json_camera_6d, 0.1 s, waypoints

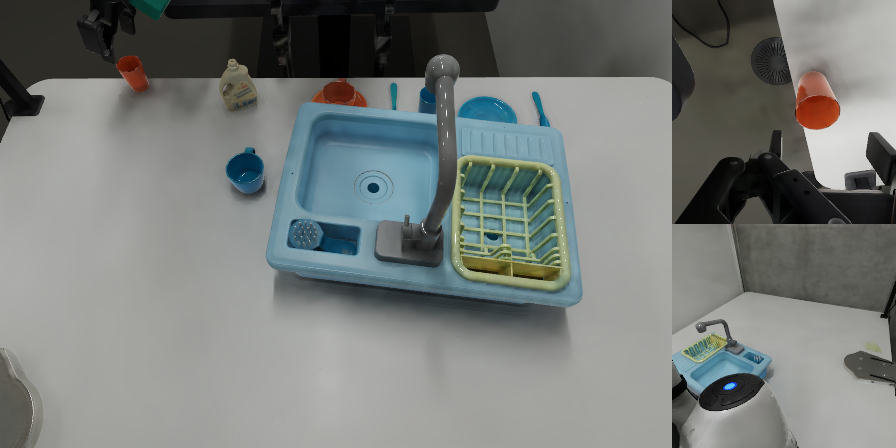R -357 -297 709, -30 37 88, -23 87 -44, 68. Camera 590, 0 -46 -89
{"arm": {"position": [-0.357, -0.297, 0.709], "rotation": [0.924, 0.340, 0.177, -0.234, 0.866, -0.443], "gripper": 0.068}}

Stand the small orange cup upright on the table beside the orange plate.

{"arm": {"position": [-0.357, -0.282, 0.740], "rotation": [0.927, 0.333, 0.175, -0.227, 0.866, -0.446], "gripper": 0.068}}
